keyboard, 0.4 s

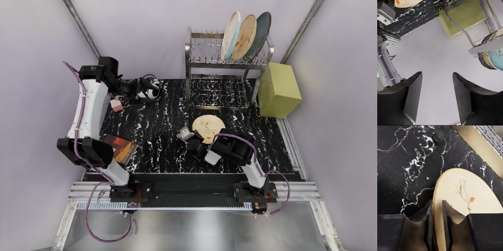R 23 824 442, -19 21 96, 78 -57 28, 13. L -153 510 451, 69 67 26, 9 -43 90, 47. Camera 853, -1 86 51, 100 1 0

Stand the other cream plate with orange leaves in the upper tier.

R> d25 r65 w9 k2 j3 x13 L> x1
